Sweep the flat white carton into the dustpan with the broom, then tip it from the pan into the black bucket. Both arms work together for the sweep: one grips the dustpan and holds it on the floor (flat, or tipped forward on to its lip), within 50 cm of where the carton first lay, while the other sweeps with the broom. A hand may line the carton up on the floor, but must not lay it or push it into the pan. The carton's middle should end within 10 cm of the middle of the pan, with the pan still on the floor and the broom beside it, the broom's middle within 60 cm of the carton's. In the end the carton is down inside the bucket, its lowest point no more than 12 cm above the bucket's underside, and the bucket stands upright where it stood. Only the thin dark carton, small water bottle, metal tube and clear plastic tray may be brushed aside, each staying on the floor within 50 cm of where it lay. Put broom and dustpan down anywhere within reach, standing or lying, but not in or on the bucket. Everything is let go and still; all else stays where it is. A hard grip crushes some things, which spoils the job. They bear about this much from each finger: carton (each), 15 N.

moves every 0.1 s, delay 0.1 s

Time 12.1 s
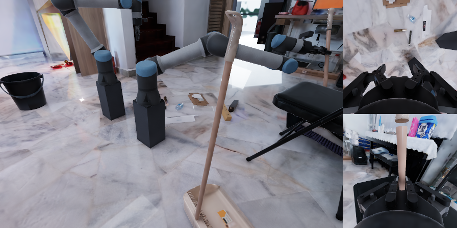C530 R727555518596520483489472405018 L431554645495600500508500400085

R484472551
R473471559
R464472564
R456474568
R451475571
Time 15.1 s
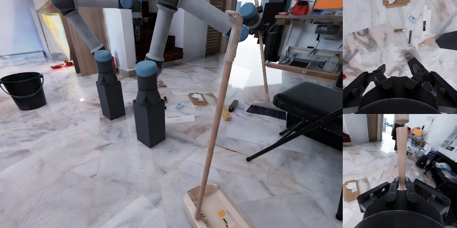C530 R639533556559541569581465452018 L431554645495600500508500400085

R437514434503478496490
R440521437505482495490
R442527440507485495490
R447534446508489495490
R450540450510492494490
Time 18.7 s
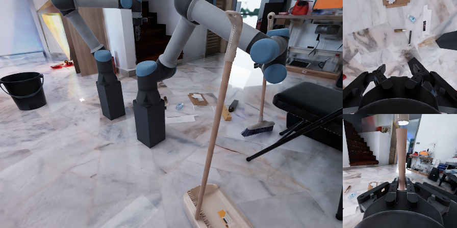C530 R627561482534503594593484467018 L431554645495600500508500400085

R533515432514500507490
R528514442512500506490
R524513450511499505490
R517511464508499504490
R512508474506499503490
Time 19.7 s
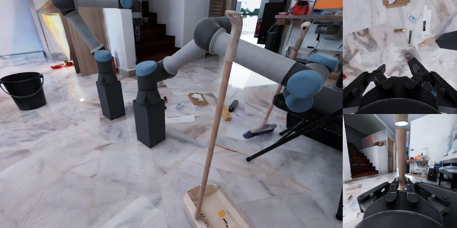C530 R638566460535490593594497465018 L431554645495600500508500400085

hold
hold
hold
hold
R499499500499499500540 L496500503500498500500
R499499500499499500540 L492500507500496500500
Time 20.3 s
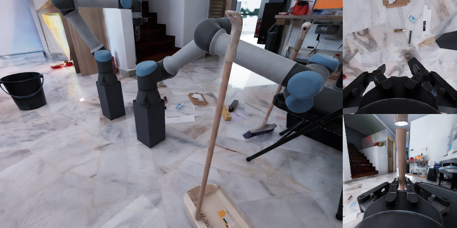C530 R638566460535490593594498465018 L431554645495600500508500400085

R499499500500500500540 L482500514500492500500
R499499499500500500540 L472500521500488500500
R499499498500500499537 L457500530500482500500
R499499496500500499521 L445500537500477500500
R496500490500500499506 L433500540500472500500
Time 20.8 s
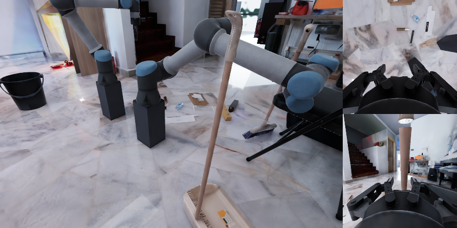C530 R637566460534490594594498466056 L425554650495600500517500401085

R495501485 L425501541500470500500
R491503475499501500500 L418501538500468500500
R488505468 L414501534500467500500
R484508462496504502500 L411501528500467500500
R481510458494507503500 L409500523500467500500
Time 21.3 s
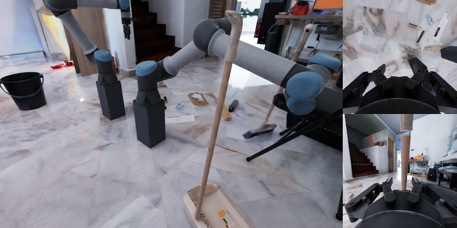C530 R635566454534491593594497465060 L403554662496600498546500411085

R478513459491511505500 L408500515500467500500
R475513460488515506500 L407500510500467500500
R474514463485518508500 L406500503500467500500
R473515465483521509500 L406500497500466500500
R471514467483522510500 L406500490500466500500
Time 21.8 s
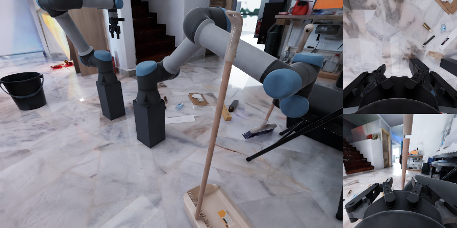C530 R629571442545503589589498455060 L376554667497600497574500432085

R470514468483522510500 L407500484500466500500
R467513467484523511500 L409500477500467500500
R465513466484523512500 L411500471500467500500
R460513463484525513500 L413500464500467500500
R456514461484527514500 L416500459500467500500
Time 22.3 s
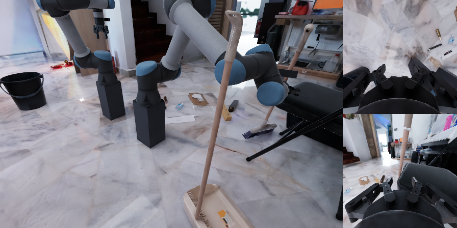C530 R620576432562524575577498437060 L348554662498600496592500462085

R447516456485531516500 L419500452500467500500
R440517453485534518500 L422500448500467500500
R430520450487539519500 L426500442500467500500
R424523448489543519500 L430500437500467500500
R421528449491547516500 L435500432500466500500
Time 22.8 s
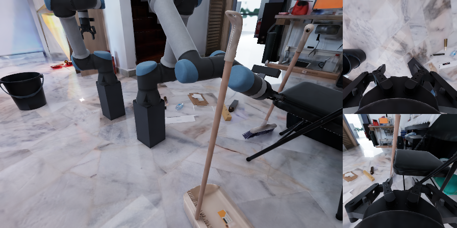C530 R604582419575546547554498416060 L324554649499600496600500495085

R420532452493550514500 L439500428500466500500
R422537456495551510500 L445500424500466500500
R424540459497551507500 L450500420500467500500
R424543460498552503500 L456500417500467500500
R423544459498553501500 L461500414500467500500
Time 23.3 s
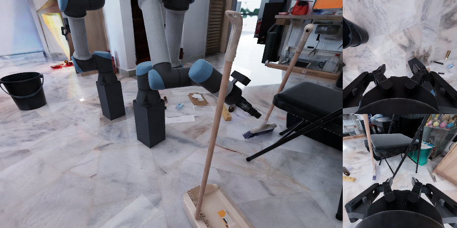C530 R580592404580560503506496400060 L305554627501600496595500530085

R418542454498554498500 L468500412500467500500
R414538448497556496500 L474500410500467500500
R410530441494557492500 L481500408500467500500
R407523436492557489500 L487500407500467500500
R408515436489555487500 L493500410500468500500
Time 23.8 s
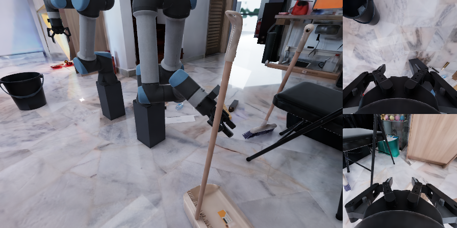C530 R553605386567557452446493416060 L295554598502600496577500563085

R409509437486552487500 L498500413500469500500
R419505446486544488500 L502500424500473499500
R429502455487537490500 L504500435500477499500
R447501468490527492500 L504500452500483500500
R462501478493519495500 L503500466500488500500
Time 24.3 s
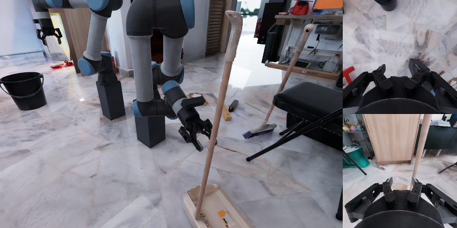C530 R531607370543542420414492449060 L294554577504600497558500582085

R477501487495512497500 L502500479500493500500
R487502493497506498500 L501500488500496500500
R494502497499503499500 L500500494
R497502498 L500499497
R499502499
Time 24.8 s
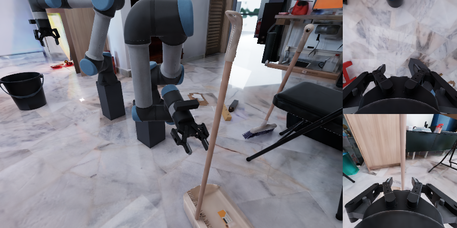C530 R523607366534536413408493461060 L295554570504600497551500586085

hold
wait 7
R501500498
R502501495
R504504488
R507507481
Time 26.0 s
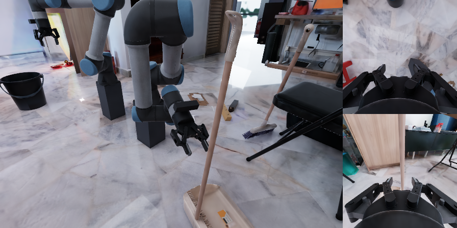C530 R523608365534537413408493461060 L295554570504600497551500586085

R511511473
R514514466
R515515465
R516515465
R514512472500500500460
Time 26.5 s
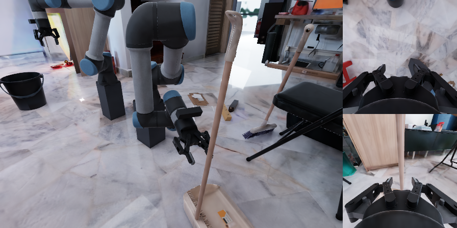C530 R526611356534537413408493462060 L295554570504600497551500586085

R511510477500500500460
R508507486500500500460
R506504492
R504502496500500500460
R504501499500500500466
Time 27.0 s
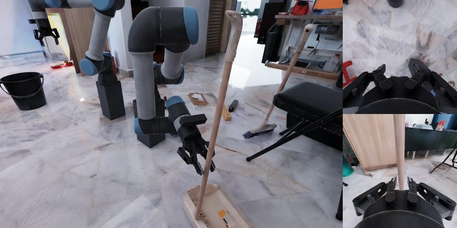C530 R528614350533537413408493462027 L295554570504600497551500586085

R503501500500499500480
R503501500500499500481
R502497501500499500484
R502493501500500500484
R501484501500500500484
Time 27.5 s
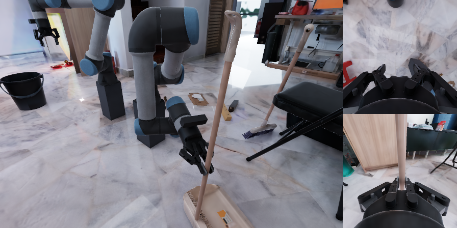C530 R529614350534537413408493461016 L295554570504600497551500586085

R501475501
R500468500
R500463500
R500466500
R500471501
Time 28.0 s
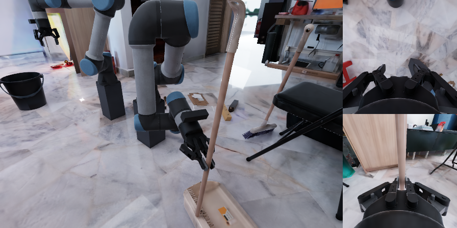C530 R529607350534537414408493461016 L295554570504600497551500586085

R500479501
R500485501
R500490501
R500493501
R500494501
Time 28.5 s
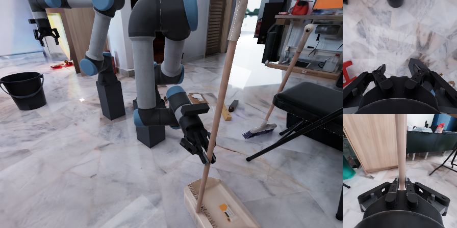C530 R529603350534537414408493461016 L295554570504600497551500586085

R500495500
R500496500
R500497500
hold
hold
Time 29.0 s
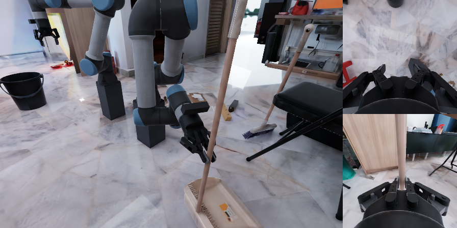C530 R529601350533537413408493462016 L295554570504600497551500586085

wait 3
R497497502500503500490
R494493503500506500490
R486487510500515500490
R478482516500523500490
R466476528500534500490
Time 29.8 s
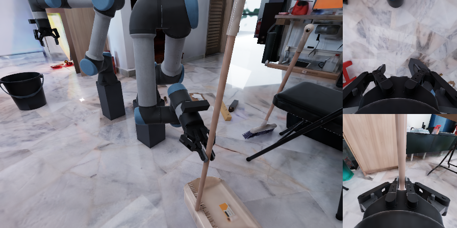C530 R527599351527537411405493469016 L295554570504600497551500586085

R457471539500543500490
R450470554500550500490
R445469566500555500490
R443473577499557500490
R441477585499558501490
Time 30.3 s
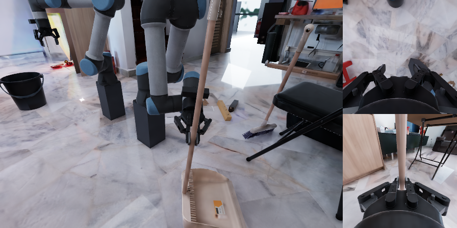C530 R513592365482538409402493517016 L295554570504600497551500586085

R440487589499556501490
R439495591499553502490
R438507589499549502490
R438517587498545503490
R441526582498540503490
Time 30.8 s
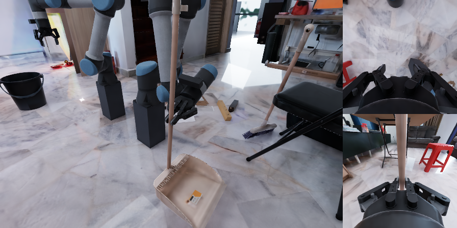C530 R497590389439539431423493563016 L295554570504600497551500586085

R444533577499536503490
R452538567499530502490
R459542559499525502490
R468542545500519501490
R476542534500514501490
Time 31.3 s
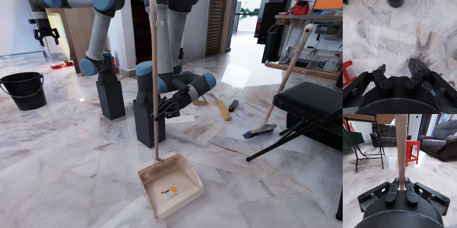C530 R480602412417537458452493588016 L295554570504600497551500586085

R484537522500509501490
R490533513500505501490
R494525507501503501531
R496518504501502501531
R497511502501501500531
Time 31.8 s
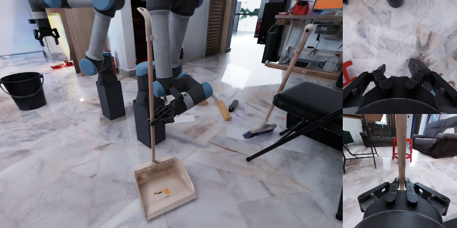C530 R477611417414537464459493591016 L295554570504600497551500586085

R498507501501501500531
R498504500500501500527
R498503501500501500511
R498503501
R498502500
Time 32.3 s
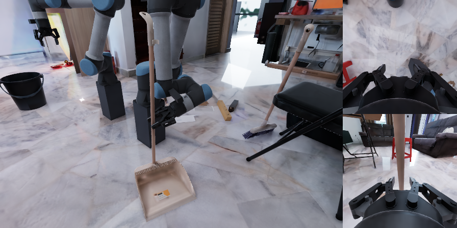C530 R477612417414537464459494591047 L295554570504600497551500586085

hold
hold
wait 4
R504498501 L502503494500496500500
R506497502 L504505489500493500500
R515494506 L511511474500485500500
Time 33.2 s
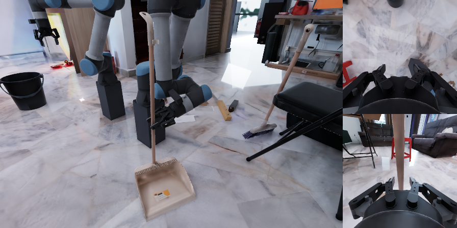C530 R476613418414537465460493591047 L295554569504600497550500587085

R522492509 L517516462500477501500
R537490516500498499500 L527523443500466502493
R550490522501498498500 L535530429500457503493
R565492531501496496500 L543535417499449504492
R577495539501495495500 L548539409499444505490
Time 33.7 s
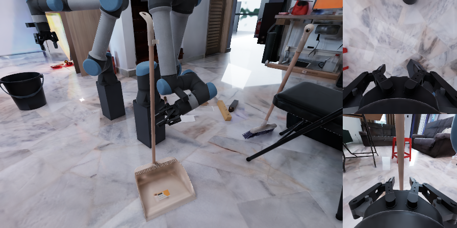C530 R486611422415538465459493591047 L302560554503600498521501598078

R586499549502494494500 L552541405498442507500
R591504557502494493500 L555541403498440509500
R593507565502494492500 L559540403496440511500
R593510571502494492500 L561539403494440511500
R593513575501494492506 L565538404492440511500
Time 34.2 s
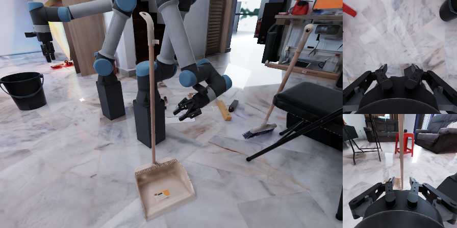C530 R512612437420545460453494588047 L317572526495600496461502592075

R593514576501493493506 L568536404490440511500
R594515575501492494507 L572534407489440510495
R596515573501490494507 L576532408487440509495
R597514571501487495500 L581530412486440508494
R599513570501484494500 L585528414485441506490
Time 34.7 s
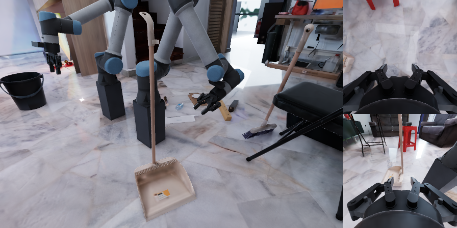C530 R541617458427551454446496584053 L337583497492598480414503551070

R598511571501481494500 L589526419485442504500
R597510573502479494500 L593525422484443502500
R595509577503477494500 L596524426484444500500
R593509580504476494500 L599523429483446499500
R590509583504476495500 L602522432483448497500
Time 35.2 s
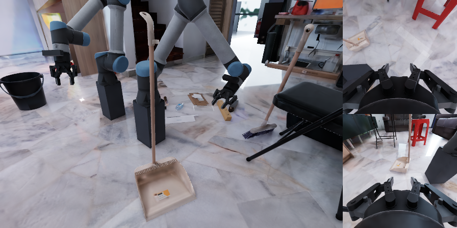C530 R570620479441556442429499571054 L364590473507593463400504493065

R588510584504476495500 L604520434483450495500
R588511584504477495500 L606519437483453493500
R588513584504477495500 L607518439483455491500
R591515577504478496505 L608517442483459489500
R594518571504479496505 L609516443484461487500
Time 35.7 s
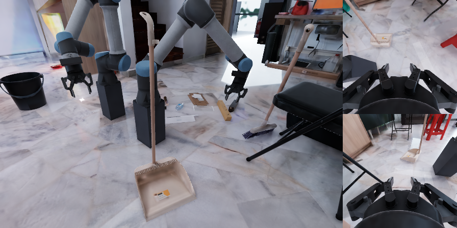C530 R598623503460561432414501552054 L394596453533584457416505445065

R598521555503482497505 L610515445484464486500
R602524541502484498505 L611513447485467484500
R604527519501487498500 L612512449486469483495
R605529501499490499500 L613510451486471482495
R598529484499493499500 L612509454488473481495
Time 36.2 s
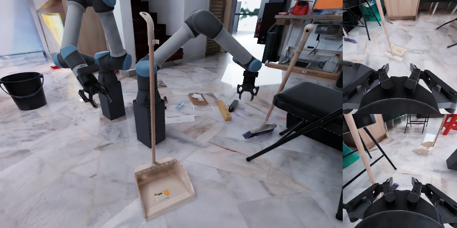C530 R625629515473564428407502537059 L424599438557571460439505421065

R591528471498495500500 L611507457489475480490
R575524466498497500500 L600506464491479481500
R561521465 L590505469492482483500
R542515473 L570504478494486487500
R527511480 L554503484496490490504
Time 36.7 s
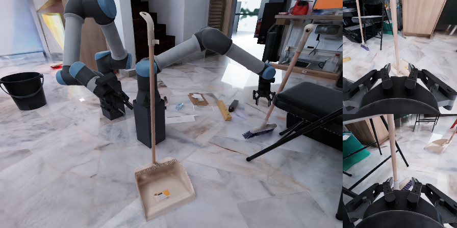C530 R653637507477563426405503532059 L456601424580553470462505407055

R515507488 L535502491497493493505
R508504493 L522502495499496496505
R504503497 L512501498499497498505
R502502498 L507501499
L505501500
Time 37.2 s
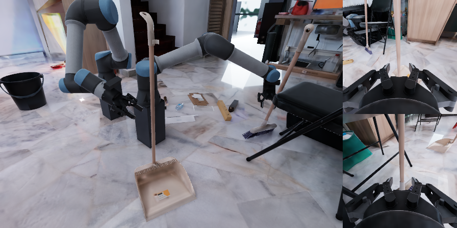C530 R656638504477563426405504532059 L464601422584548473468504405059

L503501500
L503502501
L502501501
hold
hold
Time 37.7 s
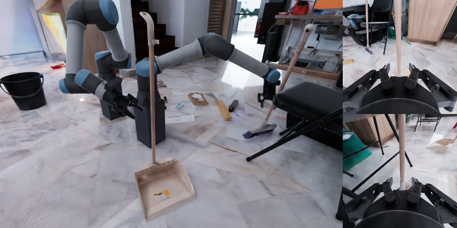C530 R657639504477563426405503532059 L465602422584547474469504405059

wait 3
R499502498 L502502499
R498504496 L504503498
R496509490 L511507496
R495513485 L518510495
R493519477499500500500 L527515492
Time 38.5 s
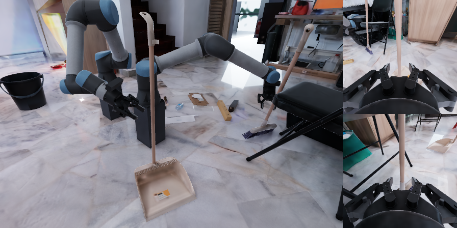C530 R656640502477563426405503532059 L467603422584547474469504405059

R491522472 L534518491
R491523471 L535519490
R491522472 L535519490
R493518477499499500460 L529516491500501500460
R494514482499499500460 L524514493500501500460
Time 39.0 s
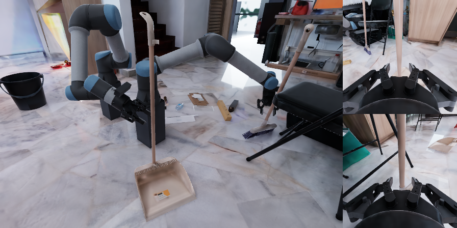C530 R654647495477562425405503532059 L476608419584547474469504405059

R496509488499499500460 L516509495500501500460
R497505493 L510506497
R498503497500500500460 L506503498500500500460
R499501499500500500467 L503502499500500500470
R499501499500500500481 L501501499500500500481
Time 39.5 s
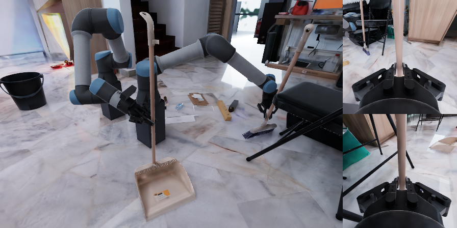C530 R653649491477561424405504531019 L481610418584547474468505405019

R499500500500500500481 L500500499500500500481
R499498500500500500482 L500497500500500500484
R499496501 L500493500500500500484
R500489508 L500484500500500500484
R500483514 L500476500
R501472526 L500468500
